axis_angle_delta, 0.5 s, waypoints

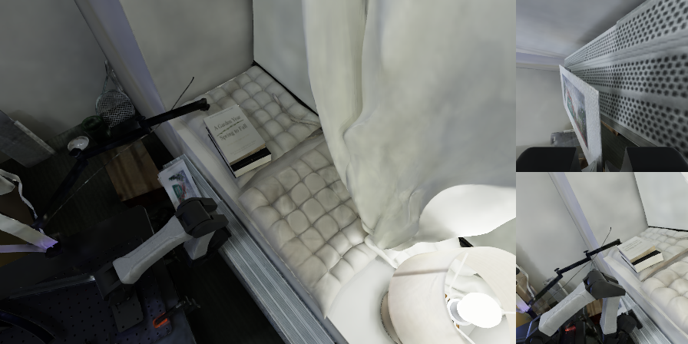R 233 191 -192, 16 90 -40, 14 -42 -89, 9. Camera 297 -271 891, 24 43 -87, 88 -48 0

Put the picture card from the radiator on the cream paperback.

position: 0.0 0.5 7.2; rotation: -0.74 0.64 0.20 5.2; gripper: 0.0
